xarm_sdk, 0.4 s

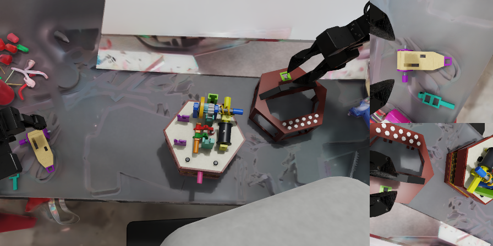R 516 -251 166, -3 43 -90, 91 38 15, 24. L 413 475 90, 15 6 -99, -36 93 0, 70. Camera 151 56 914, 31 -2 -95, -5 -100 0
right.set_servo_cartesian([516.3, -251.2, 166.0, 170.4, -24.1, 116.8])
right.set_gripper_position(221)
left.set_servo_cartesian([413.0, 475.3, 89.8, -180.0, 9.1, -158.7])
left.set_gripper_position(644)

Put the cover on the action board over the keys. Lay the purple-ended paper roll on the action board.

right.set_servo_cartesian([509.9, -281.8, 172.3, 180.4, -29.9, 101.9])
right.set_gripper_position(232)
left.set_servo_cartesian([412.9, 475.5, 89.7, -180.0, 9.2, -158.7])
left.set_gripper_position(646)
